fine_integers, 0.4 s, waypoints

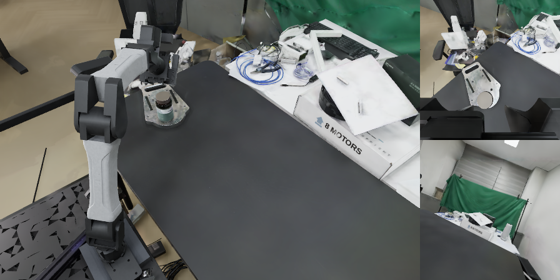R 404 366 211, 52 46 -72, 66 -75 0, 74. Camera 28 -381 862, 40 51 -76, 79 -62 0
40445,36553,21136,-25152,-9538,-10150,7379

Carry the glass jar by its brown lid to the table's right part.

40029,37449,19351,-25179,-9975,-9702,7379
